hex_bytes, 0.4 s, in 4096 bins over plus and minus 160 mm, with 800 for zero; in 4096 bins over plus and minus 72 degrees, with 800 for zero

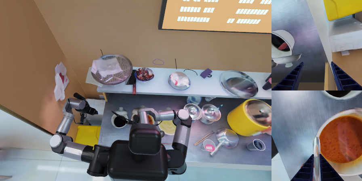R 48 1157 354, -12 99 4, 21 -1 98, 14. L -353 1138 494, 21 97 11, -92 16 35, 63. Camera 1336, 1 84 54, 100 -1 0

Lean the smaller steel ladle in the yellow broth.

654A1775C7D58867F4FFF800800800800800800618
